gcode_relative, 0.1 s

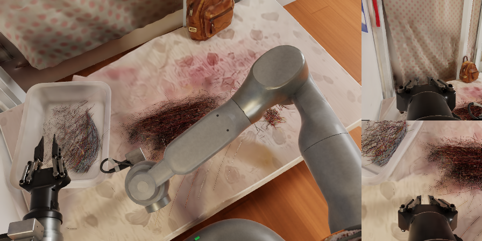R 424 38 20, 35 -2 -94, -2 -100 1, 19. L 510 189 317, 93 -31 -18, -32 -95 0, 24. Camera 140 66 934, 38 -22 -90, -50 -87 0

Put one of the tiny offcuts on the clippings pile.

T1 G91 G1 X-0.4 Y3.0 Z-1.4 A0.1 B-0.1 C0.2 S19.5
T2 G91 G1 X0.0 Y0.0 Z0.0 A0.0 B0.0 C0.0 S24.0
